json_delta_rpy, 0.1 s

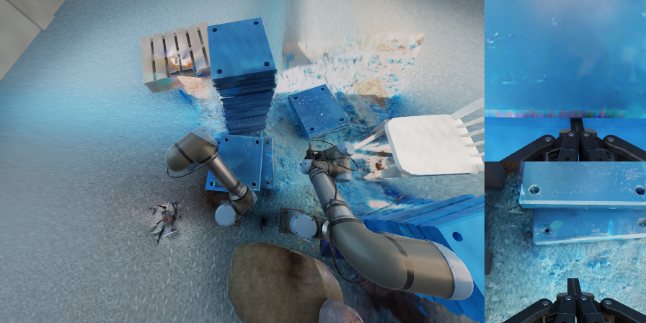R 377 -251 386, -2 37 -93, 100 4 0, 1. L 462 433 115, 0 -29 -96, -100 -2 0, 0. Camera 75 74 1317, 29 9 -95, 12 -99 -6

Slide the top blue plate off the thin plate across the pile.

{"right": {"grip": 0.00}, "left": {"position": {"x": 0.1, "y": -0.5, "z": 0.8}}}
